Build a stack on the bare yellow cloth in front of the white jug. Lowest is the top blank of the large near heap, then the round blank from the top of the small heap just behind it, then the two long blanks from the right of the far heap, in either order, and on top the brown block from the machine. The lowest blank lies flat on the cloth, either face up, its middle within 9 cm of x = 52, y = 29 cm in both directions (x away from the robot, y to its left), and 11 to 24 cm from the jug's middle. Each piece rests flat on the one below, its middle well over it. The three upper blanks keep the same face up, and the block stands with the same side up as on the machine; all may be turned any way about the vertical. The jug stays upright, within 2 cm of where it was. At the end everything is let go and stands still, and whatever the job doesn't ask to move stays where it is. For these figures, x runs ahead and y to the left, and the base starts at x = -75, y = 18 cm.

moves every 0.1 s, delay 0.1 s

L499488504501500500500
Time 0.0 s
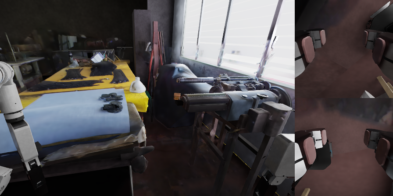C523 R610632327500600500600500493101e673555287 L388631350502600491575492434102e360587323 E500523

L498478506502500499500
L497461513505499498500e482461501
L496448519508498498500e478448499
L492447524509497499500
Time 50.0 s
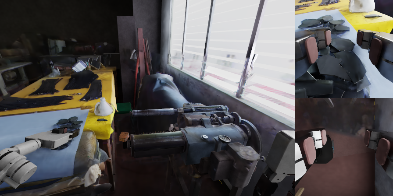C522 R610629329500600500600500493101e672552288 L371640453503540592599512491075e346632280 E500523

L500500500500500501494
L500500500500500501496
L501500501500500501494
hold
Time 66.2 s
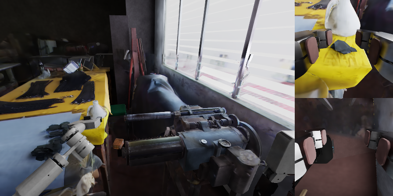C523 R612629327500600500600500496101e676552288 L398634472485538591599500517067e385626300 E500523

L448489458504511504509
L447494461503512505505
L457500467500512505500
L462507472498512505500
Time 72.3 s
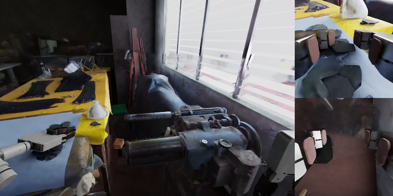C523 R612629327500600500600500496101e676552288 L367641447514535592598511481051e330616266 E500523

L500489500
L501486501
L502485501
L502485501
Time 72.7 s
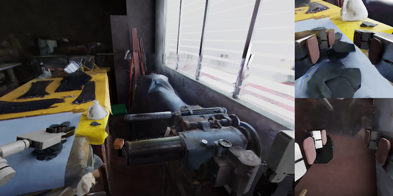C523 R612629327500600500600500496101e676552288 L367637447514536592598511481051e329614267 E500523

L502491501
L501497501
hold
hold
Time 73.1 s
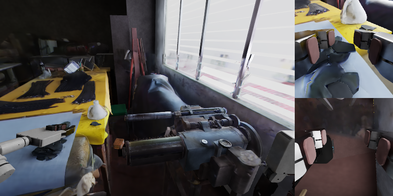C523 R612629327500600500600500496101e676552288 L367634447514535592598511481051e329613269 E500523

hold
L504498505500499500500
L509496510500497499500
L519493519500495498500
L526492526500493498500
L530490529500492497500
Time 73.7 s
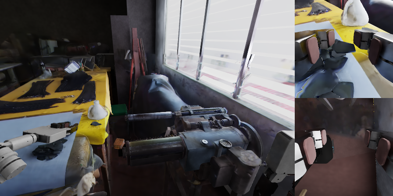C523 R612629327500600500600500496101e676552288 L372632453509536593599510487051e337618276 E500523

L531491529500492497500
L528492526500493498500
L525496523500494498500
L523499522501494498500
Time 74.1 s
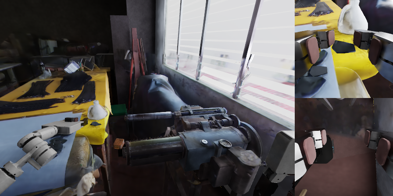C523 R612629327500600500600500496101e676552288 L383630464499536593600507499051e357624291 E500523

L523501522501494498500
L523503521500494498500
L523502520500494499500
L520502518500495499500
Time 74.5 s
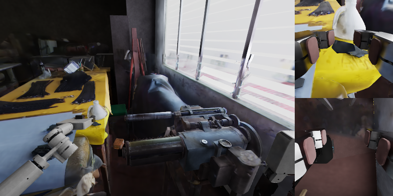C523 R612629327500600500600500496101e676552288 L391631474490536593600505509051e375624299 E500523

L518503515500496499500
L512503511500497499500
L508501507
L504500503
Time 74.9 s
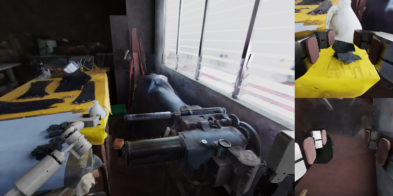C523 R612629327500600500600500496101e676552288 L397632479485536592599504514051e386622305 E500523

hold
hold
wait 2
L502507503499499500500
L503513505
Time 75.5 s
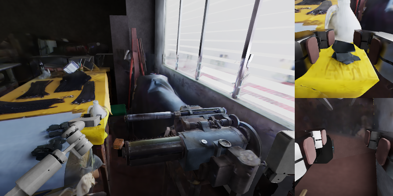C523 R612629327500600500600500496101e676552288 L398633480485536592599504515051e387622305 E500523

L503514504
L502514502
L501512501
L500511500
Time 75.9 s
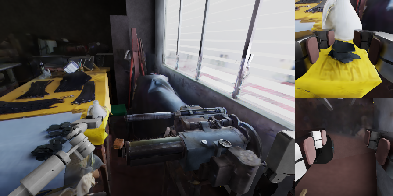C523 R612629327500600500600500496101e676552288 L399637482484536592599504515051e389621306 E500523

L499507499
L500503500
L500501500500499500507
L500500500500499500507
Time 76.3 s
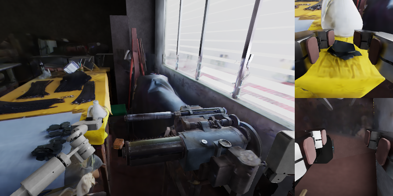C523 R612629327500600500600500496101e676552288 L399640482484536592599504515053e389622305 E500523

hold
hold
hold
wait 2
L500500500500500500511
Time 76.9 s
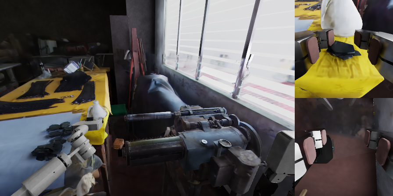C523 R612629327500600500600500496101e676552288 L399640482484536592599504516057e390622305 E500523

L500500500500500500511
hold
hold
hold
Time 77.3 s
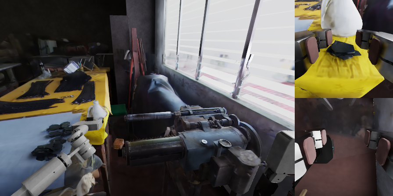C523 R612629327500600500600500496101e676552288 L399640482484536592599504516068e390622305 E500523

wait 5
L500490497
L501481495
L492480490501495500508
L482483485501489500508
L462487478501478501512
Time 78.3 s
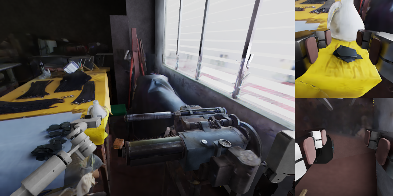C523 R612629327500600500600500496101e676552288 L396633478478536591597504522074e392622306 E500523

L444489474501469501510
L452495477500477501508
L463497482499486502505
L466505484497491501500e490491507
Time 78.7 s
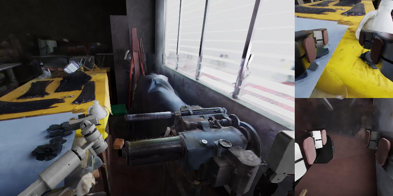C523 R612629327500600500600500495101e676552288 L376629468448534578584504554089e402617309 E500523

L470509486496494500500e484495504
L477507491497497500500
L485506494497498500500
L493504496
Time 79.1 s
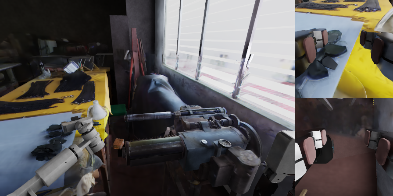C523 R612629327500600500600500496101e676552288 L365633463441538571579507561091e399616311 E500523

L498500499
hold
hold
L495503499502498500500
L489506499504495499500
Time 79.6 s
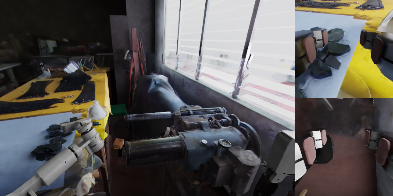C523 R612629327500600500600500496101e676552288 L363634462440538570578508562091e398616311 E500523

L491508499503496500500
L495508499502498500500
L497509499
L499508500
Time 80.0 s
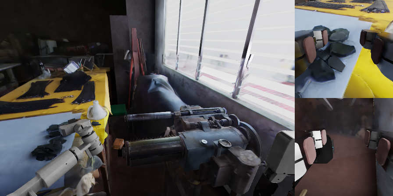C523 R612629327500600500600500496101e676552288 L359637461437536568574504567091e398616311 E500523

L500506500
L500505499
L500503500e495499501
Le495498502
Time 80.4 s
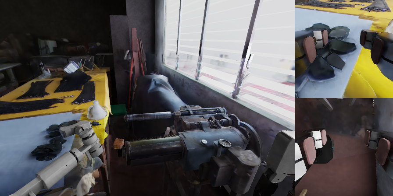C523 R612629327500600500600500496101e676552288 L359639461437536569575504566091e398616310 E500523

hold
hold
hold
L500502500
L500504500
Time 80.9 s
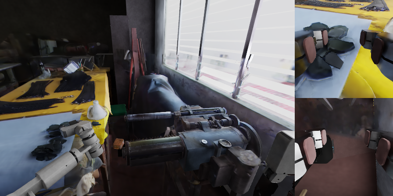C523 R612629327500600500600500496101e676552288 L360639462437536569575504566091e397616311 E500523

L500504500
L500504500
L498503501
L496502502
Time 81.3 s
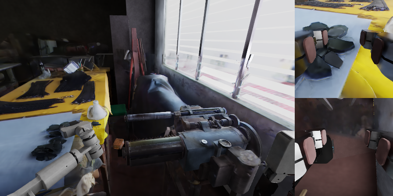C523 R612629327500600500600500496101e676552288 L360640462437535569575505566091e397616311 E500523

L495500502
L494500503
L495500502
L496500501
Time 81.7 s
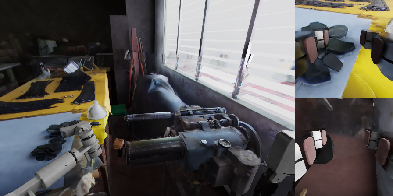C523 R612629327500600500600500496101e676552288 L358641463437535569575505566091e397615311 E500523

L498500501
hold
hold
hold
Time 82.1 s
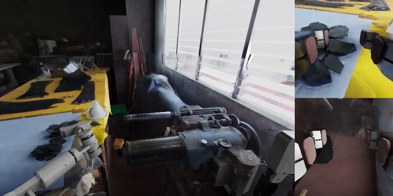C523 R612629327500600500600500496101e676552288 L357641464437535569575505566091e396615311 E500523

L501499500
L503498499
L504497498500501501500
L506496498
L505497498500501502500
L503497498
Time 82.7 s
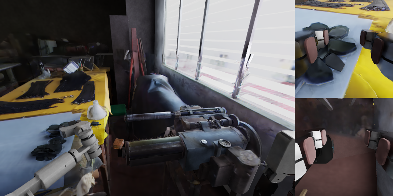C523 R612629327500600500600500496101e676552288 L358640462437535569575505566091e396616310 E500523

L502499498501500502494
L501499499502501503494
L501501499502501504496
L500502498502500505495
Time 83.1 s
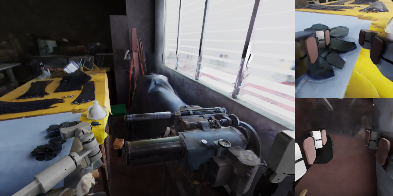C523 R612629327500600500600500496101e676552288 L359640461436531570575507566083e396618309 E500523

L501501499502500505496
L500502499502501505495
L500502499502501504496
L500501499501500503495
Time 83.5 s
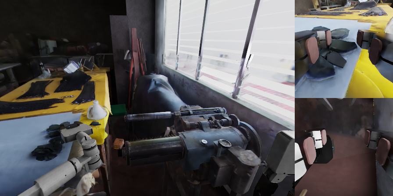C523 R612629327500600500600500496101e676552288 L359640461435524572575509565072e395620308 E500523

hold
hold
hold
hold
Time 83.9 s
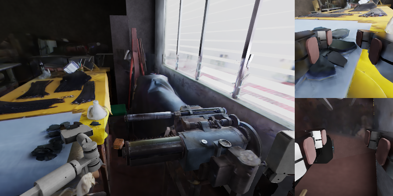C523 R612629327500600500600500496101e676552288 L359640461434522572575511565072e395621307 E500523

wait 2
L500499500
L500497500
L501497500500500499505
L500499500499500498505
L500499500498500496508
L501499500497499495506
L501498500498499496509
